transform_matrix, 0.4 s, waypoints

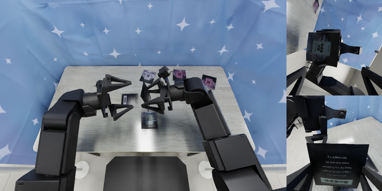R 444 14 202, 1 94 -34, 96 -10 -26, 75. L 425 72 245, 23 -97 -9, 35 0 94, 99. Base. Camera 217 23 610, 50 0 -87, 0 -100 0
right matrix: 0.279 0.960 0.007 0.444 0.325 -0.102 0.940 0.014 0.904 -0.259 -0.341 0.202; gripper: 0.075
left matrix: 0.908 0.349 0.231 0.425 0.247 -0.002 -0.969 0.072 -0.338 0.937 -0.088 0.245; gripper: 0.099
base: 0.000 0.000 0.000

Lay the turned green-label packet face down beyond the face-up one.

right matrix: 0.190 0.982 0.005 0.475 0.679 -0.135 0.721 0.007 0.709 -0.134 -0.693 0.151; gripper: 0.066
left matrix: 0.903 0.358 0.239 0.427 0.254 0.006 -0.967 0.074 -0.347 0.934 -0.086 0.247; gripper: 0.100
